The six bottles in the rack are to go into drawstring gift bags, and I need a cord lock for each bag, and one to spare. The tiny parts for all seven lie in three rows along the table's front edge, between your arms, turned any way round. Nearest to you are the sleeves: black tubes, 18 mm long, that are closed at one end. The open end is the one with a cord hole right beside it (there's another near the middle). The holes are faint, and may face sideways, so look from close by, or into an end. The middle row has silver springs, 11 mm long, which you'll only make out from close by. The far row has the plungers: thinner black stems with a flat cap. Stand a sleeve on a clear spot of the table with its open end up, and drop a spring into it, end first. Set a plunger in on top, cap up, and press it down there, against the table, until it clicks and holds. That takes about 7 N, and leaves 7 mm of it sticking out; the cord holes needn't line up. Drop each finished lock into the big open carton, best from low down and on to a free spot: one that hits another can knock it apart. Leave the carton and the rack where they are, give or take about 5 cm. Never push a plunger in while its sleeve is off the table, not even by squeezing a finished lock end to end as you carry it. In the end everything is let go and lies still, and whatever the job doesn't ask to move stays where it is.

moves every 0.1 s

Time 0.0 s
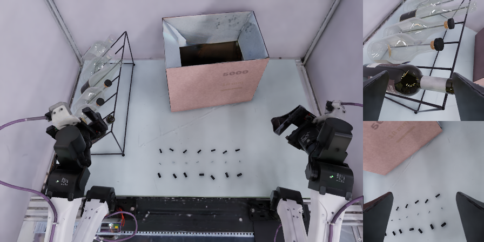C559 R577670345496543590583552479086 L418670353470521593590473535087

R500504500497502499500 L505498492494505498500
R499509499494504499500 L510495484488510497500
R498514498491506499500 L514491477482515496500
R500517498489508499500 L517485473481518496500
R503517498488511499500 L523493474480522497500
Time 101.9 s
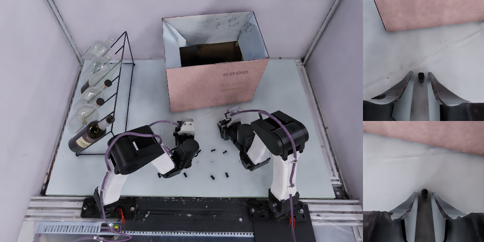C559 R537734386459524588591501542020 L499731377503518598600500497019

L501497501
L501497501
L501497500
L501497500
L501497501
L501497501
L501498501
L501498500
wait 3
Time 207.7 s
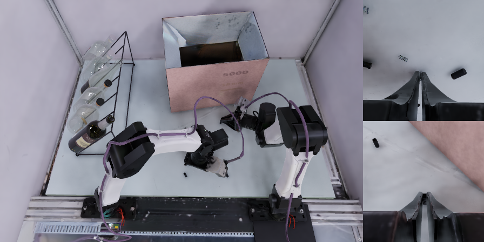C559 R537728386412518544545498589006 L503738338500600500464500407003

R498501494
R498502493
R498502494
R499502494
R499502495
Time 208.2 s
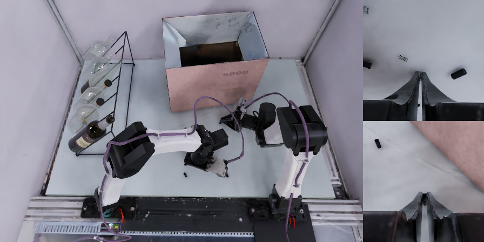C559 R536728385411517543543498590006 L503738338500600500464500407003

R500503496
R500502497
R500502498
R500501499
hold
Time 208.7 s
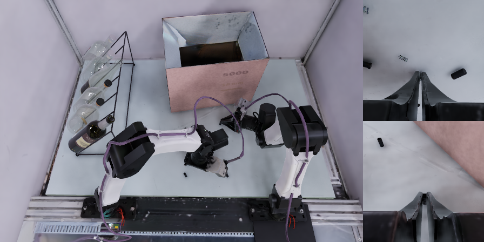C559 R536729384411518542543499590006 L503738338500600500464500407003

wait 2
R502513495493502499494
R503525491487503498494
R504535485482504497494
R506545479476505496494
R508552475472506496494
R509558470469506495494
R509556470469506495494
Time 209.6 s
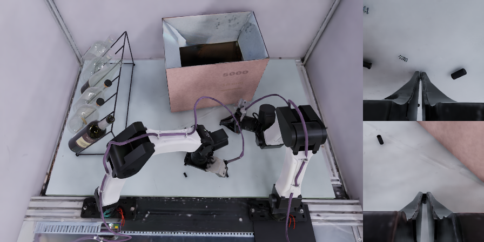C559 R536730384411518542543500590006 L503738338500600500464500407003

R508553470470505495494
R505538479479504497494
R503523489487502498494
R501510495494501499494
R500497502502500501494
R500498502501500500514
R500499502501500500514
R500499502500500500513
hold
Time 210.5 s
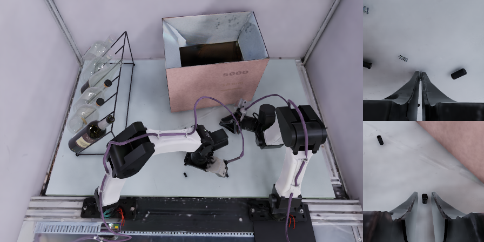C559 R536730384411518542543500590019 L503738338500600500464500407003

hold
hold
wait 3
R500502502499500498500
R499505502499500496500
R499507503498501494500
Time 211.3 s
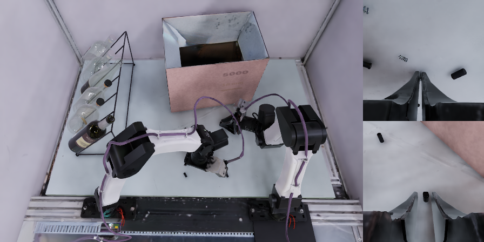C559 R536731384411520542543502590020 L503738338500600500464500407003

R500504504500501495500
R500500505502501496500
R499496505504501497500
R498494505505501497500
R498493506505500498500
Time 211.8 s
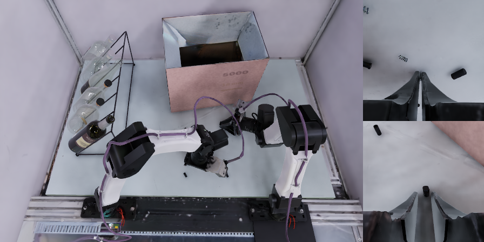C559 R537734383412524541544504590020 L503738338500600500464500407003

R498493505505500498500
R498492505505500499500
R499492504504500499500
R499494503
R500497502
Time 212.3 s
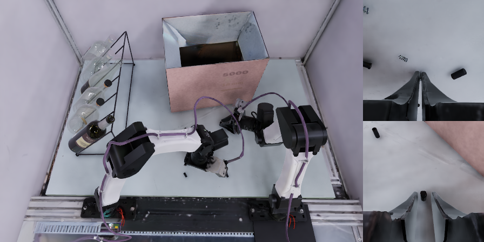C559 R537732385413524542543500590020 L503738338500600500464500407003

hold
hold
R500502499
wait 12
R500501499499500500487 L503492502500498497500
R500501499499500500487 L505484503500496493500
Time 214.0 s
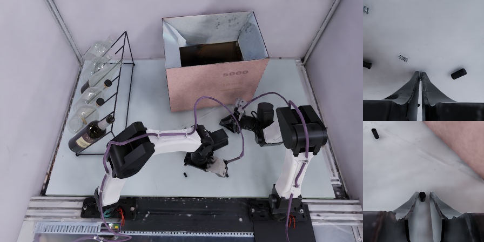C559 R537732385413524542543499590012 L503738338500600500464500407003

R500501499499500500491 L506478506499492488500
L507473507497488482500
R503490498 L508470512497484478500
R505479497 L508471515497482476500
R505465498499502500500 L510476514497483477500
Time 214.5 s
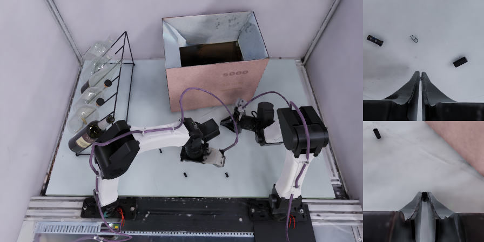C559 R537730384413525542543502590008 L501732341515599498477502403003

R505452501501504499500 L510480512497485478500
R504448503501505499500 L511481512498487480500
R505450507499507498500 L511481513499488480500
R504454507496509497500 L512480515500489480500
R503458507494510497500 L511479516500489480500
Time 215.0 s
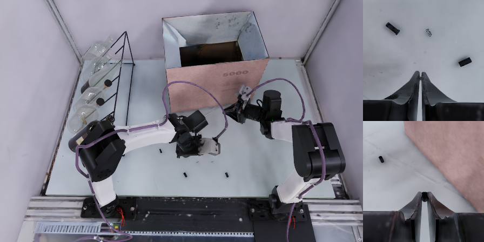C559 R538710386415524547548497588008 L501729344532595499492502400003

R502471503494508497500 L512481514500491483500
R502471503494509497500 L511481514501491483500
R503469504493510497500 L511481515502491482500
R502460506494511497500 L509480516502490481500
R502463505497509498500 L510479516502492483500
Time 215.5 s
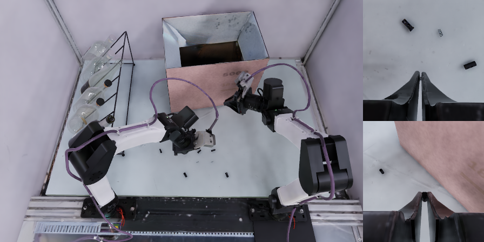C559 R537697389421530553555499583008 L500727348543590503504502400003

R503462505497509498500 L512478518503491483500
R504465504495509498500 L511479518503491482500
R503459506495510497500 L508480519504490481500
R502464504497508498500 L509480517504492483500
R502462503498509498500 L511477519505492482500
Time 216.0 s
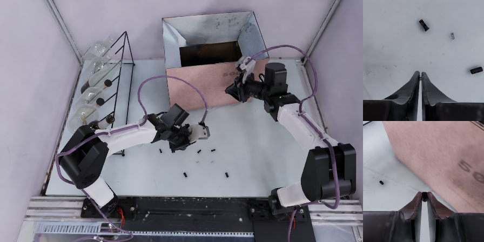C559 R537683392426533558562499579008 L499726351553584510515502401003

R503463503497510498500 L512476520505492482500
R503456506496511497500 L509477522505490481500
R503462506498509498500 L509477520505492483500
R504465509497509498500 L510476520506492482500
R504473512494510498500 L510476520507492481500
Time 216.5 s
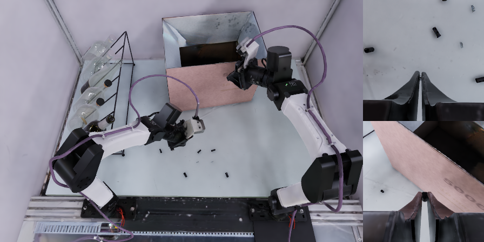C559 R537668394431535564567498574008 L499724355561578517524502403003

R503470516493511497500 L508475522508491480500
R502476513495509498500 L509475521507493483500
R502482519495509498500 L510473523508493482500
R502487526494510497500 L510472523509492481500
R500484538494511497500 L507474523510490480500
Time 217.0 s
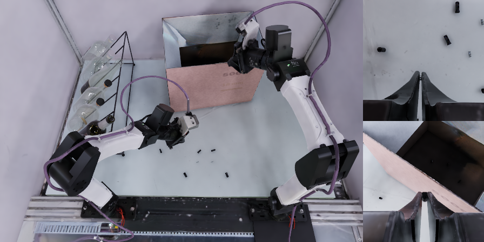C559 R536655402439540568574499567008 L498723359568568527535502406003

R500490529495509498500 L507473520509492483500
R501498529495509498500 L509470523510492483500
R502505531495509498500 L508469524511492482500
R500502543497510498500 L505471525512490481500
R500504534498508499500 L504473522510492484500
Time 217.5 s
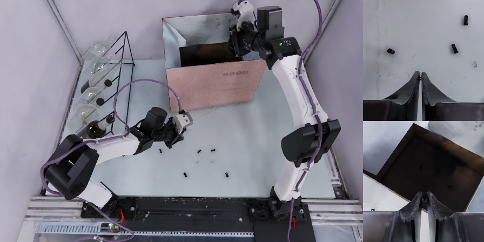C559 R536653417446544572580499561008 L497723362573558537544501410003

R500513532497508499500 L506470524512491483500
R500517531497508499500 L505468525513490483500
R498514539499509499500 L503469525514488482500
R499511532500508499500 L502470523512490484500
R499518530498508499500 L503467525514490483500
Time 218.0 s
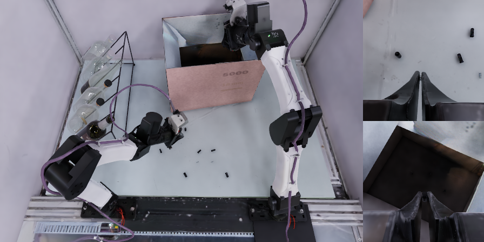C559 R535661429452549573584500555008 L497722364575547546552501415003

R500521529498508499500 L502466525515489483500
R499520535500508500500 L501468525515488482500
R499517528500507500500 L501471522513490485500
R498524525498507499500 L501475521512489485500
R498526524498507499500 L500479519512488486500
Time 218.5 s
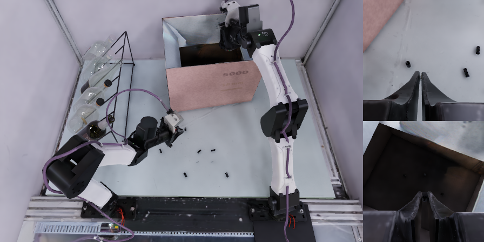C559 R534671439458553574587501549008 L496719368575533557560502420003

R497528527499508499500 L498484517511487485500
R498523521499507499500 L500482515510490487500
R498528513496506498500 L502481515510491488500
R497526506495505497500 L503481513510492489500
R497523503496505497500 L503486510509492490500
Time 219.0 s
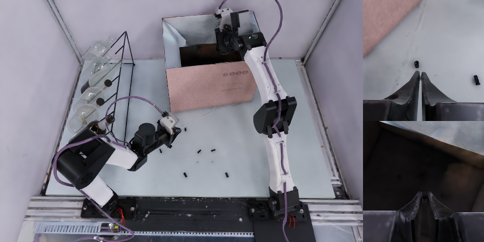C559 R533683443463558572589501545008 L494721370570526567569501427003

R496521503497505497500 L502490508507492491500
R498515503498504498500 L503484509507494492500
R499516503498504498500 L503482510508495492500
R500517503497504499500 L503483510508495492500
R500520502496503498500 L503488508506496493500
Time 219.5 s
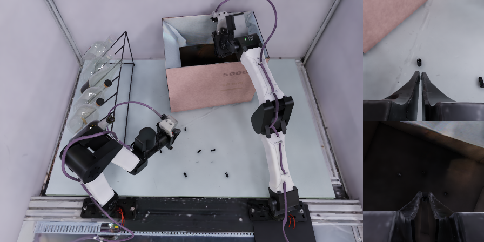C559 R531686443465561571590500544008 L493723370567523570572500431003

R499521501496503498500 L503490507505496494500
R498519501496503498500 L504486507506497494500
R498514501498503499500 L504487507506497494500
R499513501498503499500 L503490506505497495500
R499512501498503499500 L502493505504497495500
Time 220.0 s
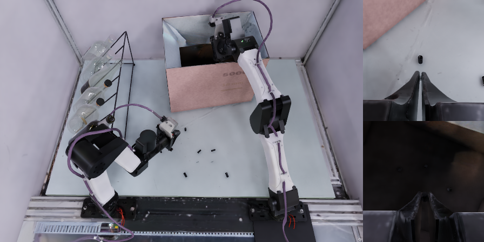C559 R531692442467566568590501543008 L493725370565523572574500433003

R500506502 L503490506504497495500
R500503503 L504487506505498495500
R500503503 L505485507505498494500
R501503503 L505484507505498494500
R500503503 L505485506505498495500
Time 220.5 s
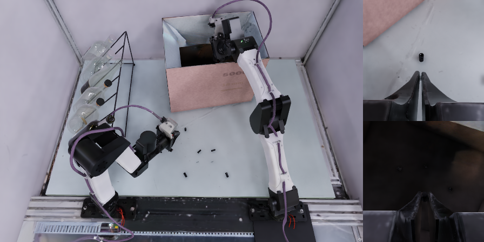C559 R530693442467566568590501543008 L492726370564523573575500434003

R500503503 L505485506504499495500
R500503503 L505487506504499495500
R500503503 L503489505503499496500
R500503503 L503492505503499497500
R500503503 L502494504
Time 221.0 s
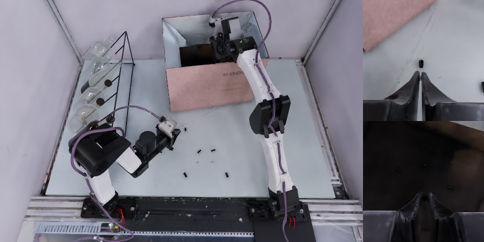C559 R531693442469566568591501541008 L493724371564518575576499435003

R500503502 L502496503
R500502501 L502498502
L502498502
R500496501 L502499501
R500495501
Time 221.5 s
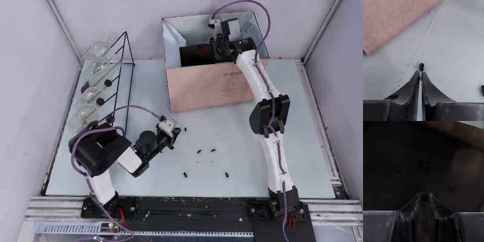C559 R531695442469567568591501541008 L493723372564517575576499435003

R500495500
R500496500
R500496500
R500496500
R500496500
R500496500
R500496500
R500496500
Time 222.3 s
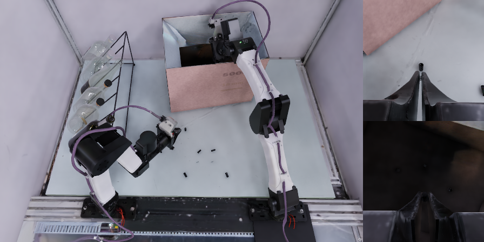C559 R530694442469566569591500541008 L494723372564517575576499435003

R500498499
hold
R500502499
R501502499
R500502499500500500512 L505500506
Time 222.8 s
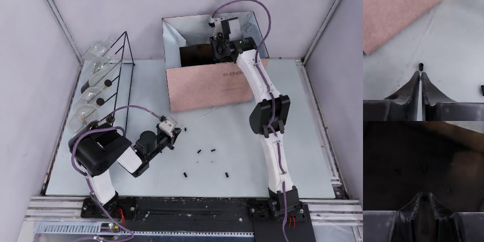C559 R530693443469565569591500541009 L494723372564517575576499435003

R500502499500500500512 L509499511
R501502499500500500510 L511500513
R500496499 L509503511
R500490500 L506507508497500502500
R500489500 L505508506496500502500
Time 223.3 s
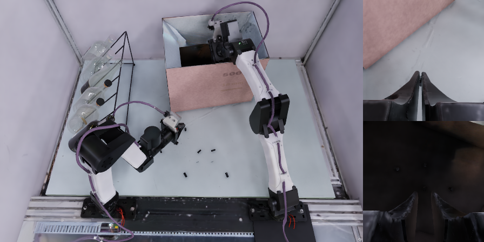C559 R530697442469567567591501541019 L498721376564514575576499435003

R500489500 L505508506497500502500
R500487500 L503508504497500502500
R500489500 L502512502497500502500
R500493500 L500513501497500502500
R500497500 L500513501
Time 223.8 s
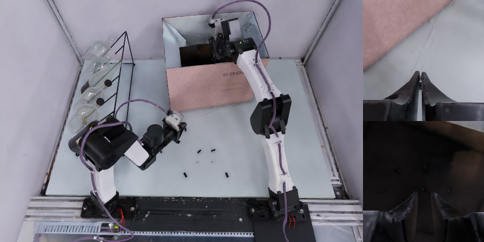C559 R530694442469565569591500541019 L499723378564516575576499435003

L500508500
R500504500
R500504500 L501497501
R500504500 L501496501
R500504500 L501496501
R500504500 L500497501
R500504500 L500497501
R500504500 L500497501
